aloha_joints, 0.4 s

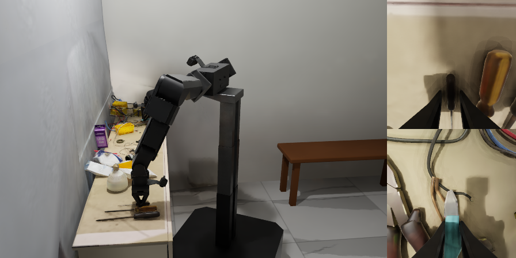R joints -57 38 68 -70 -51 15 61, 674 -246 20, 34 7 -94, 71 -67 21, 19. L joints 40 -105 -110 80 -66 12 27, 154 666 12, 2 0 -100, -50 87 -1, 25. Torso joints 60. Base. Camera -533 1742 787, 37 -86 -34, -92 -39 0
[0.690, -1.832, -1.912, 1.404, -1.155, 0.213, 0.465, 0.25, -0.992, 0.660, 1.194, -1.224, -0.888, 0.262, 1.062, 0.19, 0.060, 0.000, 0.000, 0.000]

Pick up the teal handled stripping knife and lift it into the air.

[0.688, -1.835, -1.913, 1.407, -1.157, 0.210, 0.466, 0.26, -0.996, 0.668, 1.191, -1.269, -0.908, 0.248, 1.120, 0.00, 0.060, 0.000, 0.000, 0.000]
